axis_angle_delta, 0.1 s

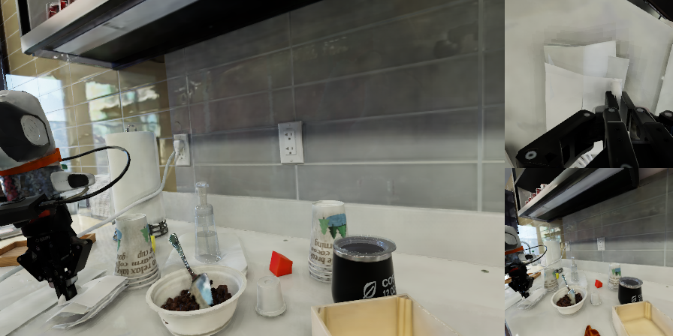R 272 -243 35, -14 -11 -98, 77 61 -18, 9. Camera -322 -135 276, 71 -70 -9, -70 -71 -7

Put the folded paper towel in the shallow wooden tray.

position: -0.2 0.1 3.3; rotation: 0.48 0.85 0.21 0.3; gripper: 0.0
